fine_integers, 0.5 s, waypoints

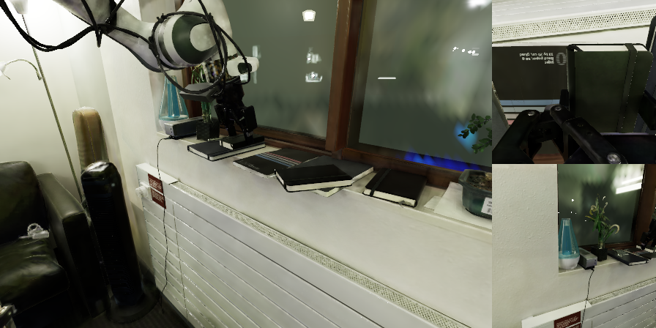R 694 -6 64, 26 -6 -97, 16 99 -2, 68. Camera 189 -489 250, 69 64 -34, 68 -74 -2
69380,-571,6410,2248,28703,-543,6848

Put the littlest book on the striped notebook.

73072,-9173,5165,2262,28730,-352,2827
